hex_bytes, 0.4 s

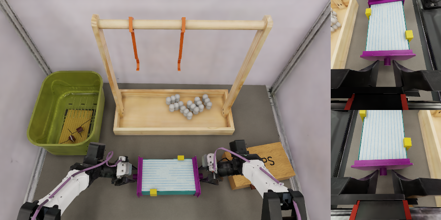R 155 972 258, -89 46 -1, -1 -1 100, 43. L -120 959 255, 91 42 3, 1 5 -100, 44. Camera 1050, 1 86 50, 100 -1 0

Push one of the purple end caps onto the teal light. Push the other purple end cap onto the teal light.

83C7FC8798037F88077EC8378078727FD8097F4809
